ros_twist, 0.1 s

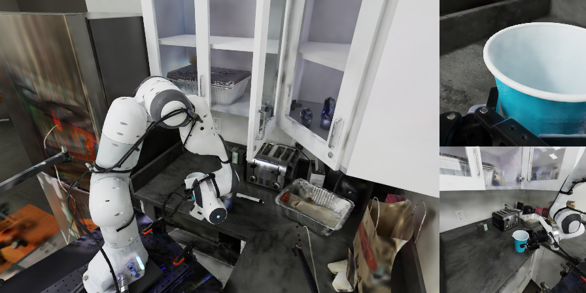R 426 82 170, 46 83 -30, 88 -48 2, 81. Camera -224 -656 943, 65 58 -49, 67 -74 0

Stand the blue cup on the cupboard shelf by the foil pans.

twist: {linear: {x: 0.000, y: 0.000, z: 0.000}, angular: {x: 0.00, y: 0.00, z: 0.00}}
gripper: {position: 0.081}
